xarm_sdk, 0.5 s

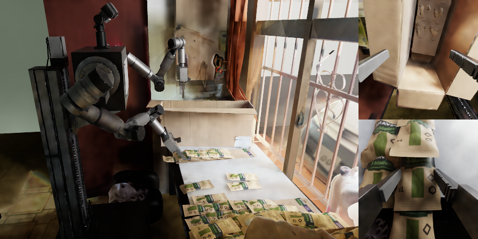R 362 123 33, 60 3 -80, 6 -100 0, 47. L 397 405 312, 1 -1 -100, -1 -100 1, 92. Camera 167 -1147 717, 13 93 -34, 99 -14 0
right.set_servo_cartesian([361.8, 122.9, 33.3, -180.0, -36.7, 3.3])
right.set_gripper_position(438)
left.set_servo_cartesian([397.2, 404.7, 311.8, 179.2, -0.7, -0.4])
left.set_gripper_position(850)

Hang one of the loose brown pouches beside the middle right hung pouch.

right.set_servo_cartesian([362.1, 122.4, 31.4, -180.0, -35.6, 3.2])
right.set_gripper_position(375)
left.set_servo_cartesian([397.2, 404.7, 311.8, 179.1, -0.7, -0.4])
